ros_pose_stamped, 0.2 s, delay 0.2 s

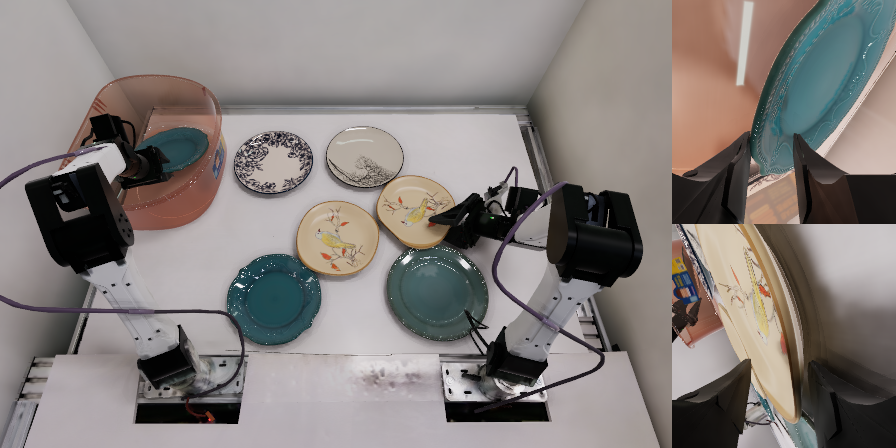R 351 -238 28, 52 68 -52, -36 -38 -85, 44. L 492 454 65, 49 12 -87, 83 24 50, 30. Camera -109 11 854, 49 0 -87, 0 -100 0
right_pose: {position: {x: 0.3514, y: -0.2375, z: 0.0280}, orientation: {x: -0.818, y: 0.301, z: -0.146, w: 0.468}}
right_gripper: {position: 0.0443}
left_pose: {position: {x: 0.4917, y: 0.4536, z: 0.0654}, orientation: {x: 0.582, y: 0.771, z: 0.202, w: 0.163}}
left_gripper: {position: 0.0302}

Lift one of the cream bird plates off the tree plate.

right_pose: {position: {x: 0.3554, y: -0.2414, z: 0.0213}, orientation: {x: -0.827, y: 0.310, z: -0.152, w: 0.444}}
right_gripper: {position: 0.0000}
left_pose: {position: {x: 0.4697, y: 0.4472, z: 0.0440}, orientation: {x: 0.596, y: 0.777, z: 0.159, w: 0.126}}
left_gripper: {position: 0.0296}
